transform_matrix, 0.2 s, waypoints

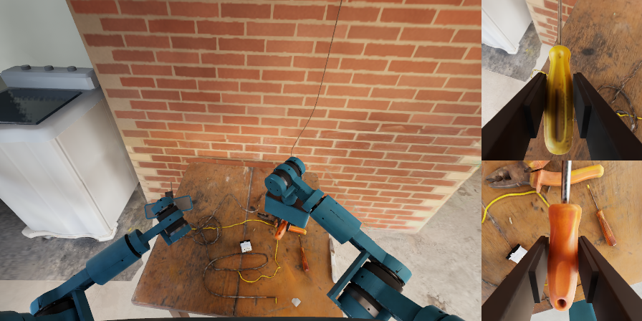R 522 -158 142, 6 -4 -100, -51 -86 0, 24. L 597 248 147, 58 19 -79, 29 -96 -1, 23. Base. Camera 60 -2 847, 76 0 -65, -1 -100 0
right matrix: 0.858 -0.510 0.061 0.522 -0.509 -0.860 -0.038 -0.158 0.072 0.001 -0.997 0.142; gripper: 0.024
left matrix: 0.759 0.290 0.583 0.597 0.224 -0.957 0.185 0.248 0.612 -0.010 -0.791 0.147; gripper: 0.023
base: 0.000 0.000 0.000

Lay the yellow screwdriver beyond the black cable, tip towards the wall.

right matrix: 0.844 -0.532 0.069 0.527 -0.530 -0.847 -0.043 -0.134 0.081 -0.001 -0.997 0.158; gripper: 0.000
left matrix: 0.770 0.241 0.591 0.612 0.186 -0.970 0.153 0.245 0.610 -0.008 -0.792 0.163; gripper: 0.000
